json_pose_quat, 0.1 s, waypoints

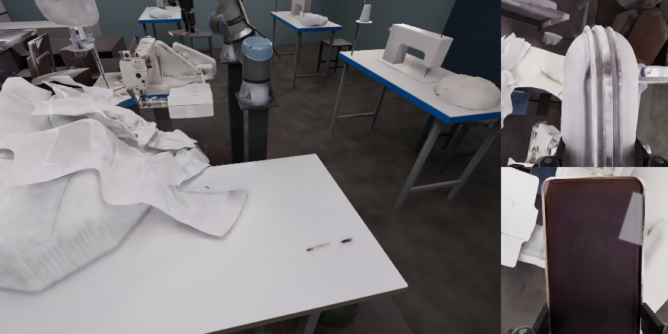R 240 -341 293, 0 0 -100, 30 -95 0, 81. L 684 81 609, 16 -46 -87, 14 -86 48, 58. Camera 251 1348 616, -17 -77 -62, -98 21 0
{"right": {"position": [0.240, -0.341, 0.293], "rotation": [0.000, 0.989, 0.150, -0.002], "gripper": 0.081}, "left": {"position": [0.684, 0.081, 0.609], "rotation": [0.244, 0.963, 0.090, 0.063], "gripper": 0.058}}

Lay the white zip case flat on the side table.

{"right": {"position": [0.240, -0.342, 0.293], "rotation": [0.000, 0.989, 0.148, -0.002], "gripper": 0.041}, "left": {"position": [0.675, 0.085, 0.628], "rotation": [0.254, 0.962, 0.071, 0.072], "gripper": 0.017}}
